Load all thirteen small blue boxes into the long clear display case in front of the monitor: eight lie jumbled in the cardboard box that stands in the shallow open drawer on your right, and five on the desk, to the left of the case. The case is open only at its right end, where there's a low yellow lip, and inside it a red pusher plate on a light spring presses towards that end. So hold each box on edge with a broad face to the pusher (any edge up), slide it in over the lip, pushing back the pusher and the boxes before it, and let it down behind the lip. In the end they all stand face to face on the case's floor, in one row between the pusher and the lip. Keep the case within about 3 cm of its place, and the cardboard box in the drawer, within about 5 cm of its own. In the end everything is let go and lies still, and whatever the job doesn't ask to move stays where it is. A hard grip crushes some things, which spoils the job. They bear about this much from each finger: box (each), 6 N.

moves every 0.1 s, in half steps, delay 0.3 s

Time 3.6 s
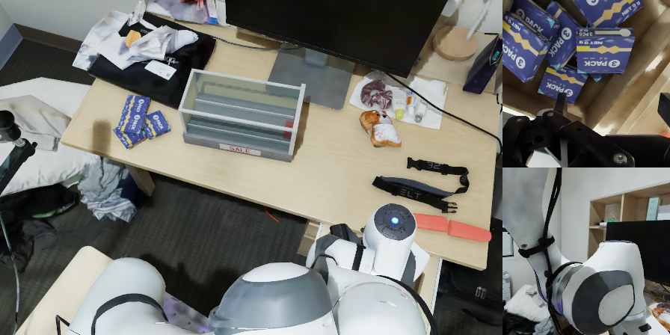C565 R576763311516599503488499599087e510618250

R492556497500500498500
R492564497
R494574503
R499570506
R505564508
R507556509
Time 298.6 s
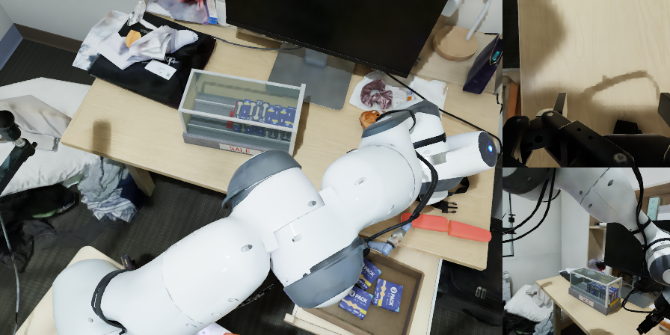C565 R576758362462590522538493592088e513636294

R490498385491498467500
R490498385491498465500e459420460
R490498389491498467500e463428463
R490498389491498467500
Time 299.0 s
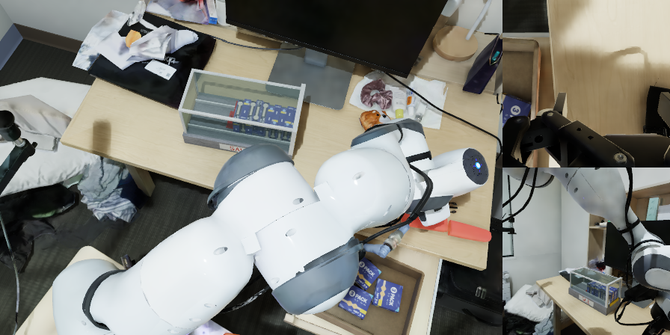C565 R580760349476595518537492593088e510628291

R490500389491500467500
R489500393491500467500
R489502393491500467500
R491504395491498467500
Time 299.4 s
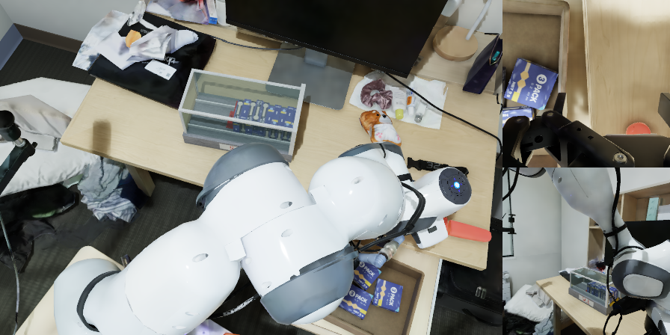C565 R583763335492599513536490593088e507622288

R493504399491498467500
R492508401491498467500
R494512403491498467500
R496516409491498467500
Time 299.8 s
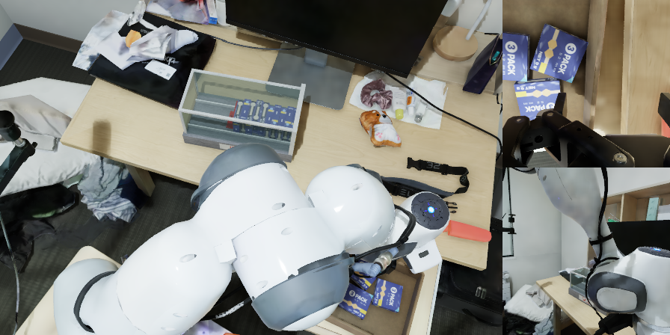C565 R586766321509599509536489593088e506619287

R499530414489498467500
R503540420491498469500
R504546430490498471500
R503540446492498477500
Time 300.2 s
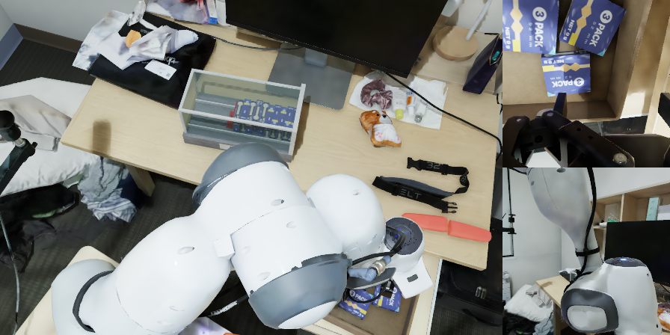C565 R588769307526597504534487593088e506620288

R503538464493498483500
R504534480497498490500
R505530488499500492500
R509526491499500492500
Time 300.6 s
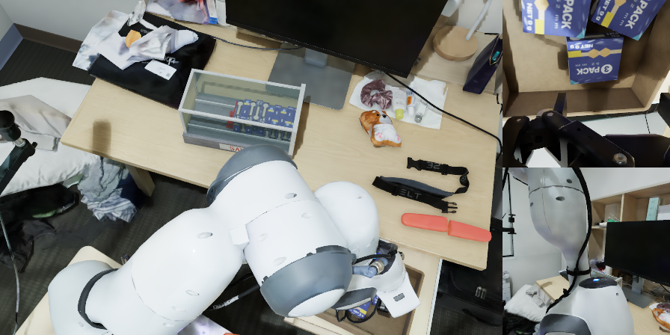C565 R590776297538592500532487594088e509627291

R507522491499502492500
R505516492501502494500
R502514496
R502514498
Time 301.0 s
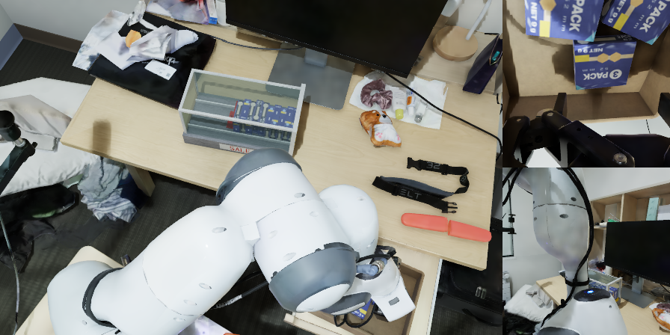C565 R591781296541591499531487594088e512632293

R502514500
R500514502
R498510502e499512514
R496506500
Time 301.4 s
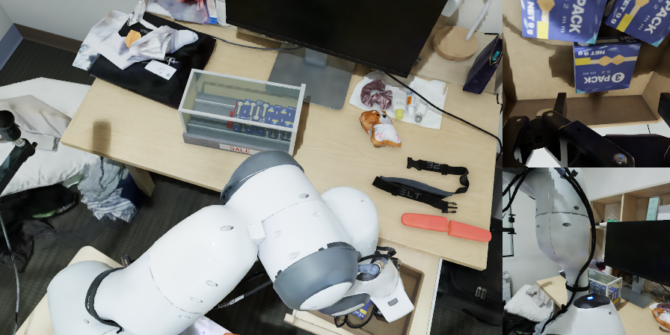C565 R591784296542591499531487594088e513635294

R496500498
R494498495
R494498495
R495498494
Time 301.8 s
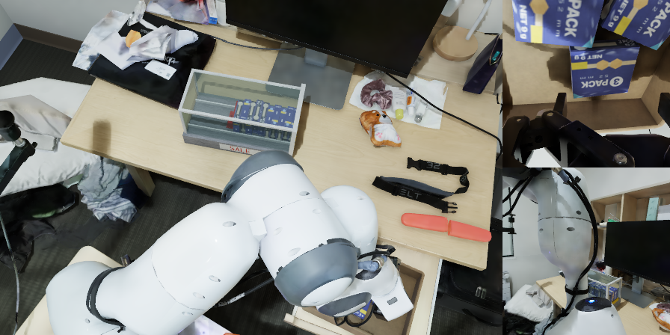C565 R592785297542591499531487594088e513637295

R493498493
R492498495
R492498497
R494498499
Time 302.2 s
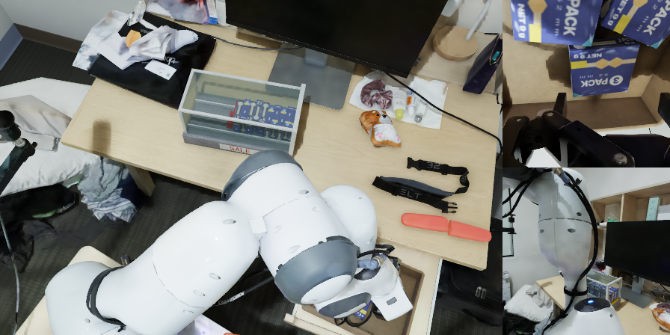C565 R592785297543590499531486594088e513637295

R496496500
R498496502
R500496502
R500496502
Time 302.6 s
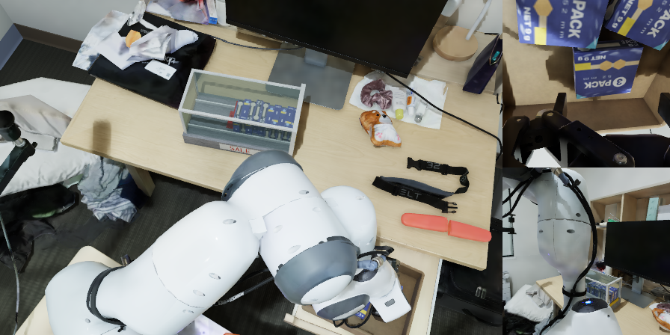C565 R591785296543590499531486594088e513637295

R500496502
R500496500
R500496500
R500496500
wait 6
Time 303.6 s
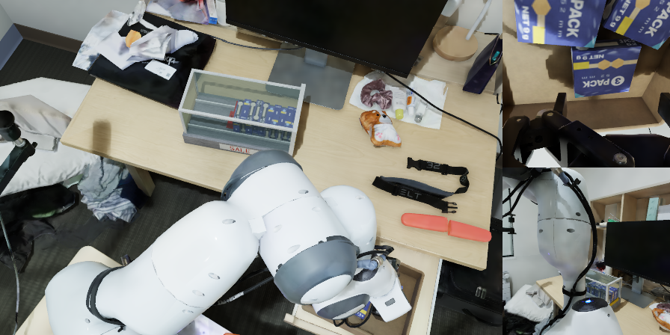C565 R591785296543590499531486594088e513638295

R504516500
R506530501
R510540501
R512548501
R514544501
R518544504
R518542504
R520540504
R520542504
